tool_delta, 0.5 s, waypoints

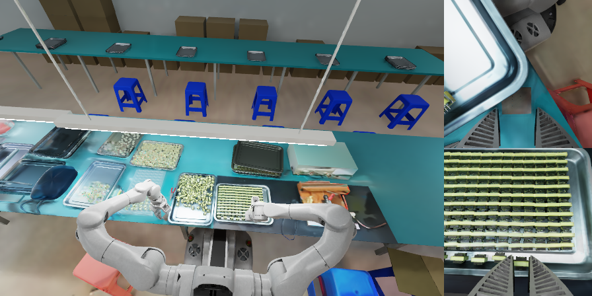R 217 1191 495, 2 95 31, 100 0 -6, 22. L -359 1245 529, 0 100 -1, -58 0 -81, 54. Camera 1260, 2 74 68, 100 -3 0

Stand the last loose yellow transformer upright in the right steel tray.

R493501529500500500494 L498499502500500499502
